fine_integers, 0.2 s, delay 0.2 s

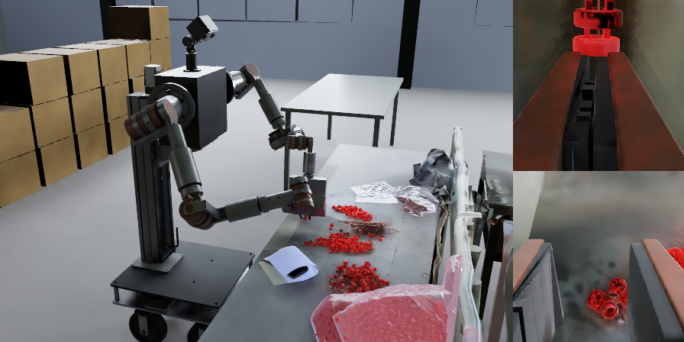R 613 -252 128, -6 71 -70, 100 9 -1, 20. L 561 -11 25, 1 -13 -99, -100 -8 0, 1. Base. Head 0 50. Camera 954 -1799 866, -30 89 -34, 95 32 0
61298,-25179,12774,-16676,-18129,-6954,2043,56083,-1126,2522,22449,-20637,1434,106,0,0,0,2,8732

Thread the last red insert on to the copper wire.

61294,-25178,12771,-16649,-18140,-6955,1979,56093,-1088,2481,22464,-20637,1407,2006,0,0,0,0,8716
